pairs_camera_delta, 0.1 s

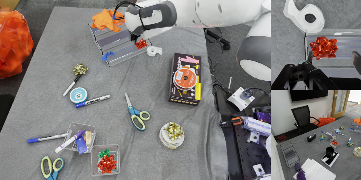R 29 -255 892, -8 35 93, -88 42 -23, 71. Camera 742, 0 -46 -89

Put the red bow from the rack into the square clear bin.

position x=+1 y=+1 z=+2 rotation rx=+0.0 ry=+0.1 rz=-0.1 grip=+1
